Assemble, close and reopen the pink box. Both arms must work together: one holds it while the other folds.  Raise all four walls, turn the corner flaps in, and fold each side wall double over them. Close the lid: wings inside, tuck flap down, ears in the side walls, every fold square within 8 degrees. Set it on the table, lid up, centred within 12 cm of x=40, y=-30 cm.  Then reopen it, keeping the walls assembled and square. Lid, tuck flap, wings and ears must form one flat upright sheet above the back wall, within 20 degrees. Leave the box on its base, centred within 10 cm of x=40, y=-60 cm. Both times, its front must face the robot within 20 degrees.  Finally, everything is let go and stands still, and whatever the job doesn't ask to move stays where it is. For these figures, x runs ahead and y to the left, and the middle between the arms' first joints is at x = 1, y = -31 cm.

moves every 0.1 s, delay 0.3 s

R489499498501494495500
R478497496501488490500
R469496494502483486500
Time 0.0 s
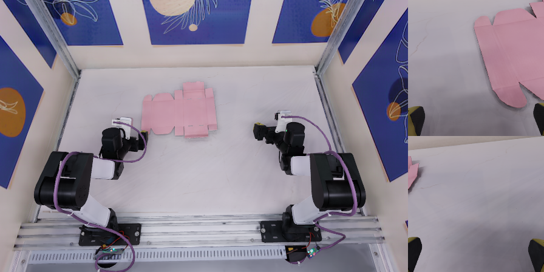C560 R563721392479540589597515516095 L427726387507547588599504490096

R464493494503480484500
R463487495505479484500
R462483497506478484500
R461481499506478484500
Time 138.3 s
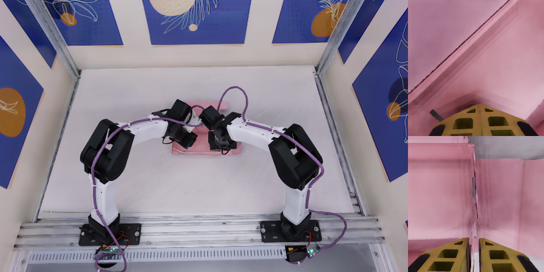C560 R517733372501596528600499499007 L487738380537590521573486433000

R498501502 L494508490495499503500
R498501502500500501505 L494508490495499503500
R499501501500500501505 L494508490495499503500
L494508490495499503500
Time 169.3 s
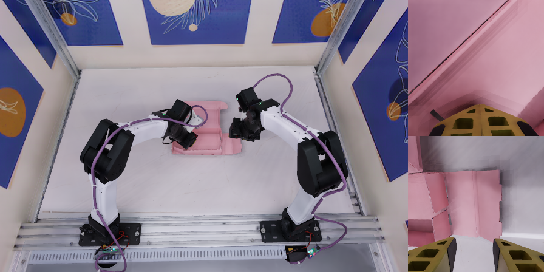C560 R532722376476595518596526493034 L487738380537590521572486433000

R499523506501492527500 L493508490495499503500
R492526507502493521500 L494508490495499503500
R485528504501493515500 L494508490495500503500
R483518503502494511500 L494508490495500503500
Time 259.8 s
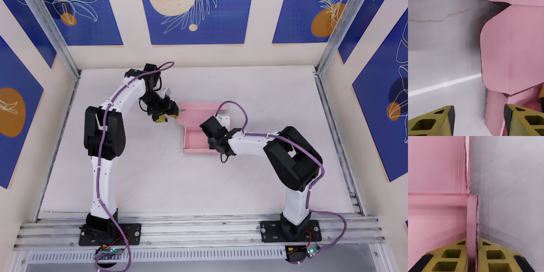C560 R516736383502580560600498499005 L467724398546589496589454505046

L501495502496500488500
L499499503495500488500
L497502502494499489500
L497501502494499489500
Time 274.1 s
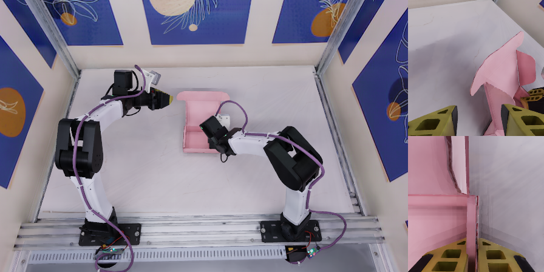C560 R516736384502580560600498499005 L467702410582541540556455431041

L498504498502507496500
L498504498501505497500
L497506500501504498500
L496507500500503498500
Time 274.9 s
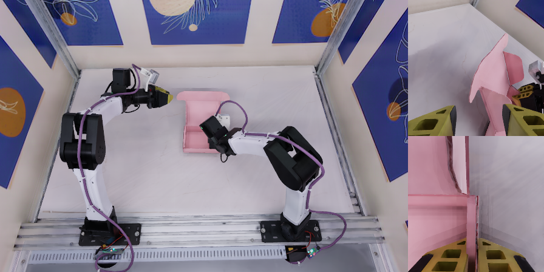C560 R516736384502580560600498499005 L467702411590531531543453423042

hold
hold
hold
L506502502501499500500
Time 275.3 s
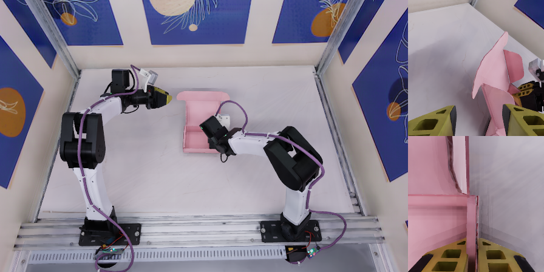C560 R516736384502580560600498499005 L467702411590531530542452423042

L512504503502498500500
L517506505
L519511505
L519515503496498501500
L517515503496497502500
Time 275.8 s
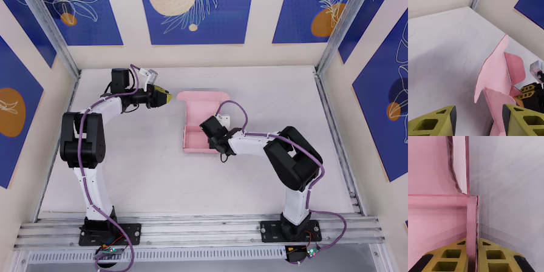C560 R516736384502580560600498499005 L467701412591529531542455421042

L513511503496496502500
L512509504497496502500
L513508504497497501500
L512509504497497501500
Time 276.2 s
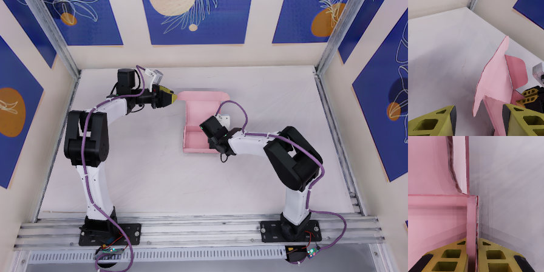C560 R516736384502580560600498499005 L472703413591528530541455420042

L509507504498497501500
L507504503498497502500
L506502502499497502495
L506501500498497502495
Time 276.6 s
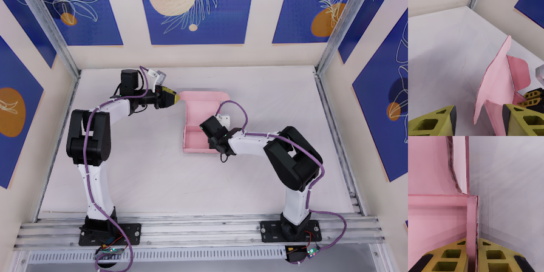C560 R516736384502580560600498499005 L474705413591529530541454421042

L507500499498497502494
L507500498498497501494
L507500498498497501494
L506500498499497501494
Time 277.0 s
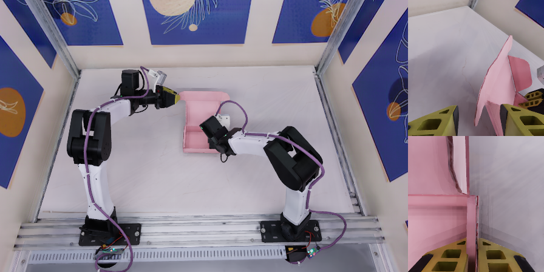C560 R516736384502580560600498499005 L474705414591529531541454421037

L505500498498497502494
L505501498498497502494
L505501497498497502494
L504501497498498501494
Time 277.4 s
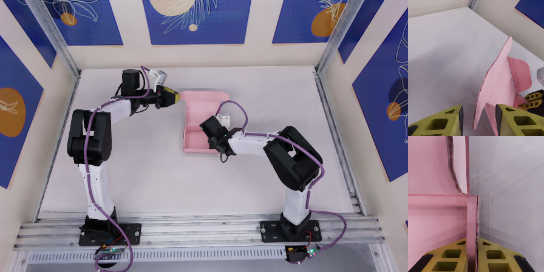C560 R516736384502580560600498499005 L475705414591528531541455421029

L502499497499498501494
L500496499500499500494
L499493499501499500494
L500492499502500500494
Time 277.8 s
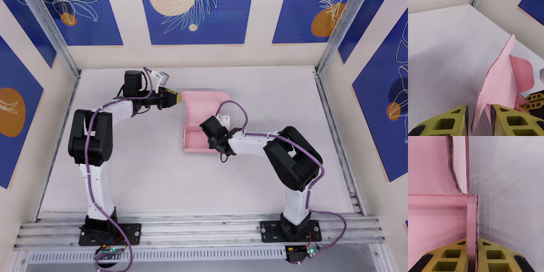C560 R516736384502580560600498499005 L476707413590530532543453423021

L500493499502501500495
L500496499501501500495
hold
hold
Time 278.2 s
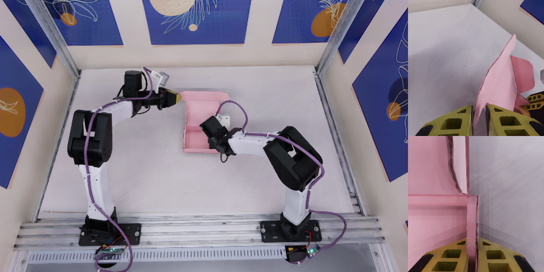C560 R516736384502580560600498499005 L476706413589531533544454423013

hold
hold
L500501500500501500495
L500501500500501500495
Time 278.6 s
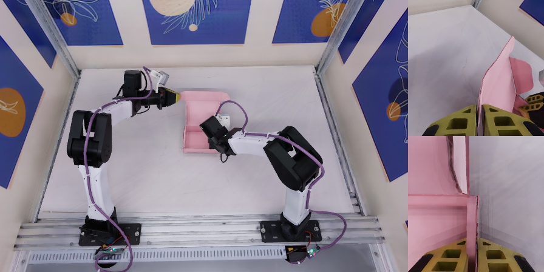C560 R516736384502580560600498499005 L476705413589531533544454423007

hold
hold
hold
L501499499498494504500
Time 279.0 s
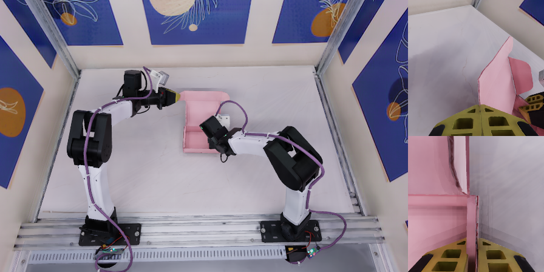C560 R516736384502580560600498499005 L476705413589531533544454423000

L502498498496487508500
L502497498494480512500
L501498497493476514500
L500501498491474515500
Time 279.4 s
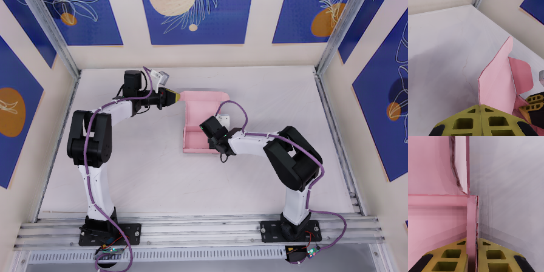C560 R516736383502580560600499499005 L476705413588532534546455424000

L499504500491473515500
L498506500491473516500
L498505500491473516500
L498504500491473517500
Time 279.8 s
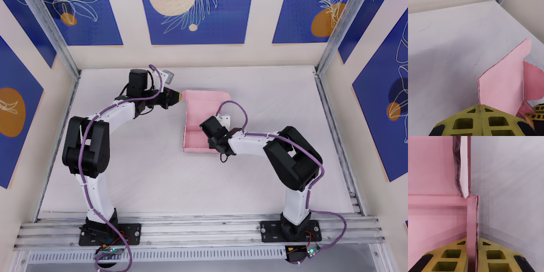C560 R516736384502580560600499498005 L478702412575545548565460435000

L497503500491473517500
L497502499491474518500
L497501498492474518500
L497502499492474518500
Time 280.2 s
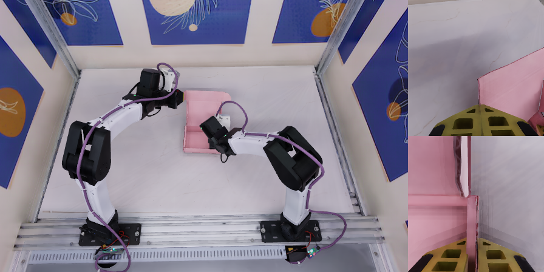C560 R517736383503580560600498498005 L479703412554560559583468455000

L497505502493474519500
L496509505493474519500
L496511505493474520500
L495510504496479514500
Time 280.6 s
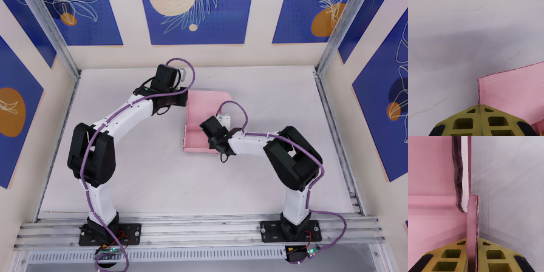C560 R516736384502580560600499498005 L480700410530572562595483475000

L494510502498485509500
L494509501500490504500
L496509504501493503500
L497508505501494503500
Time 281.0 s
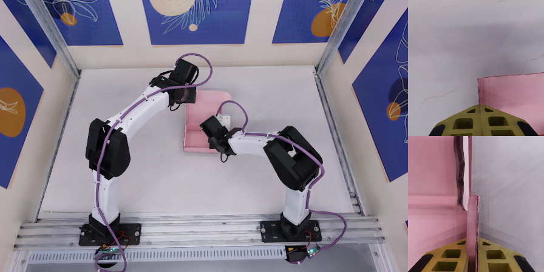C560 R517736384502580560600498498005 L481700410507579560600498492000

L498508505501495503500
L498508505501496502500
L498507504501497501500
L499504503
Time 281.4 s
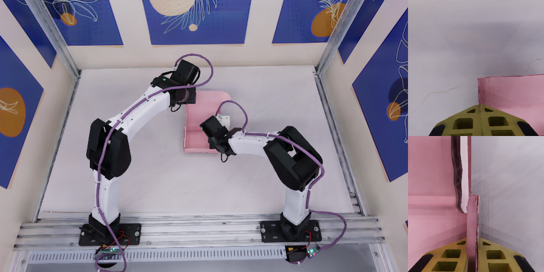C560 R516736384502580560600497500005 L480701410503580560600499496000

L500503502
L501502502
L501501502
L501501501
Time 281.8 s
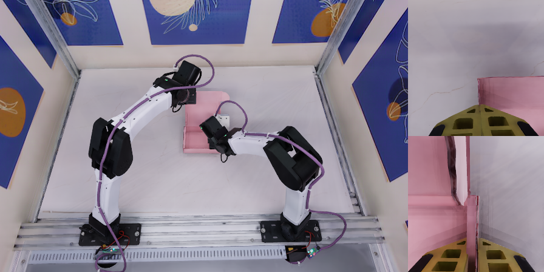C560 R516736383502580560600497500005 L480702410500580560600501499000

hold
hold
hold
hold
hold
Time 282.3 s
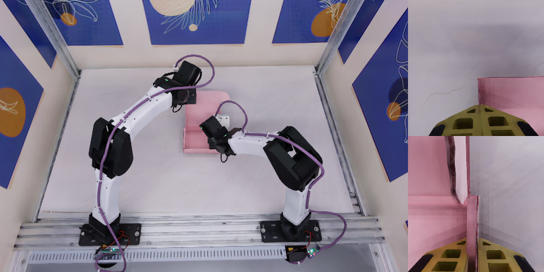C560 R516736383502580560600498500005 L480702411500579561600501499000

hold
hold
hold
hold
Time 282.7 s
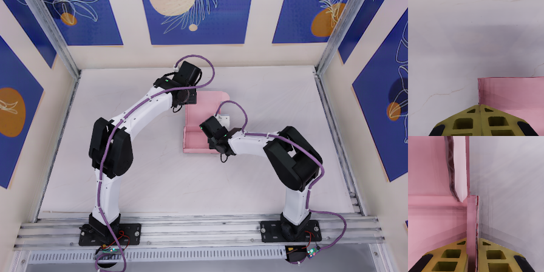C560 R516736383502580560600498500005 L480702411499579561600501500000

R501500500500500500519
R501500500500500500519
R501500500500500500515
hold
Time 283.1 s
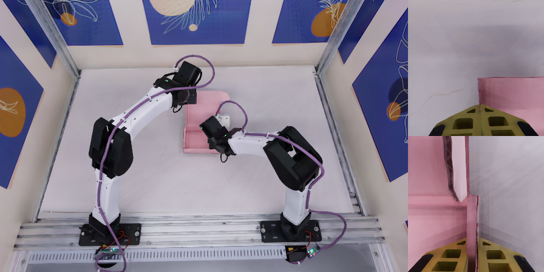C560 R516736383502580560600498499007 L480702411499579561600501500000

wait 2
R500481485
R499462470
R499464471
R504475479
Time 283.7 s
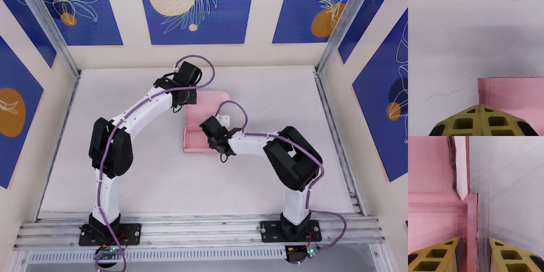C560 R516736383502580560600498499023 L480702411500579561600501499000

R519488495499497501500
R528490502500492505500
R534484506501488511500
R530479510503484515500
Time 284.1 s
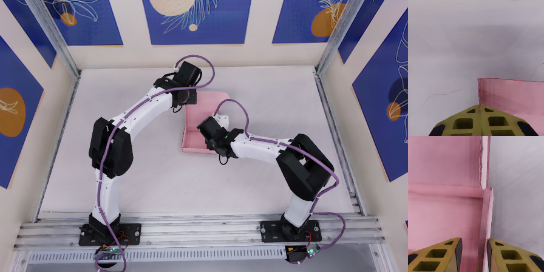C560 R513727378497579561600503501023 L480702411500579561600501499000

R520478511504480517500
R514480510504477518500
R507480513504475519507
R501479517505474520507
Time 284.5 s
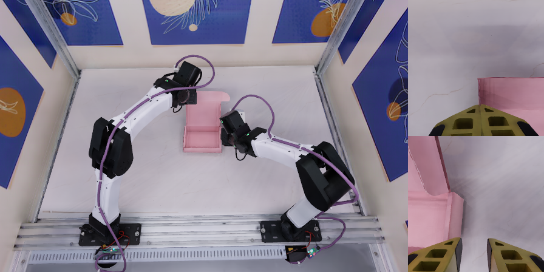C560 R525723380486578560599514505023 L480702411500579561600501499000

R495477519506473521506
R493475522506472522500
R492473525507472522505
R493470526508473523500
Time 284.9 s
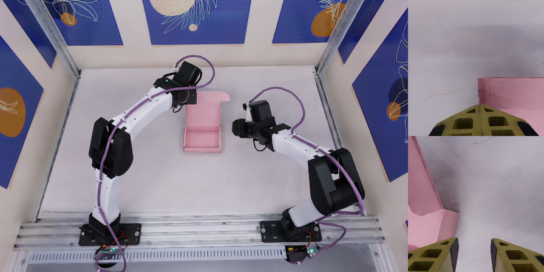C560 R533718387463573558593532519030 L480702411500579561600501499000

R487471524508474522500
R483473522508475521500
R482480512507480516500
R484482509506482514500
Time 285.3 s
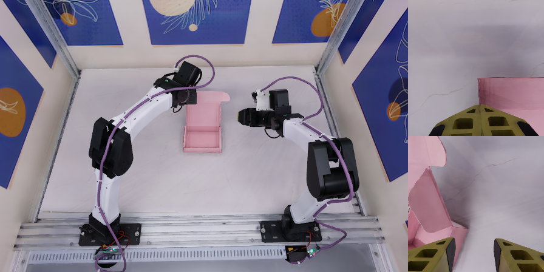C560 R536713396440562551580549535035 L480702411500579561600501499000

R487483509506484513500
R490483514506486513500
R493488508504489510500
R494489505504490509505
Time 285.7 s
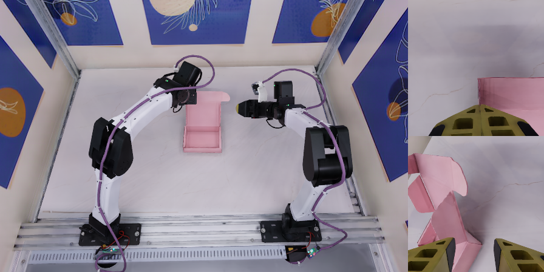C560 R532709402424549542565559548035 L480702411500579561600501499000

R494489505504490508506
R495489507504491508500
R496491507504491508500
R497492505503491508500
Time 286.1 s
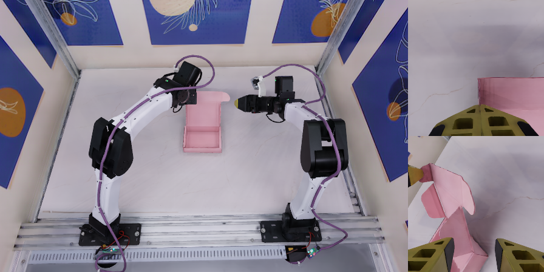C560 R530706406417542537556564553039 L480703411500579561600501499000

R497492506503491508500
R497492504503493506500
R498494501503494505500
R498496498503495503500
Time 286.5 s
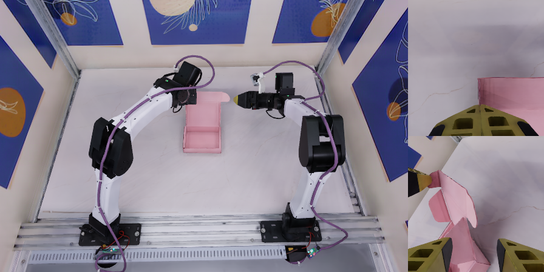C560 R530705408413537533549566556041 L480703411500579561600501499000

R499497499503495503500
R499498499502496503500
R499498499502496502500
R500498499502497502500
